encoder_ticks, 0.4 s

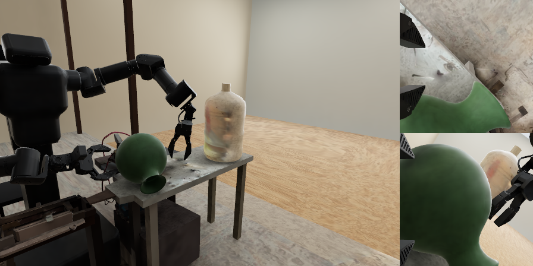R joints -15 -20 51 -105 -69 36 13, 264 228 147, -3 98 -20, 62 -14 -77, 108. L joints 49 122 18 -80 63 35 -55, 419 480 145, -9 -16 -98, -71 -68 18, 57. Camera 1243 -222 571, -67 69 -27, 72 70 2
1872,1817,2631,853,1266,2460,2196,108,2602,3435,2251,1140,2764,2450,1417,57

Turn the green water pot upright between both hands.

1870,1816,2632,853,1265,2459,2195,108,2483,3243,2145,1155,2564,2165,1311,36
